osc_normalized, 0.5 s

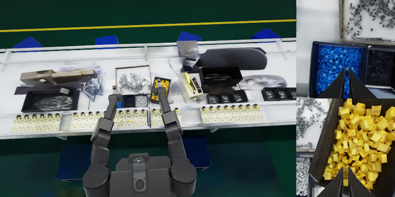R 671 -166 128, 45 3 -89, 3 -100 -2, 8. L 641 198 93, 40 0 -92, 7 -100 3, 7. Camera 37 -40 1329, 43 -2 -90, -6 -100 0

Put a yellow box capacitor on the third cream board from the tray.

[-0.001, -0.008, -0.005, -0.002, 0.003, 0.000, 1.00, -0.003, -0.002, 0.002, 0.000, 0.000, 0.000, 1.00]
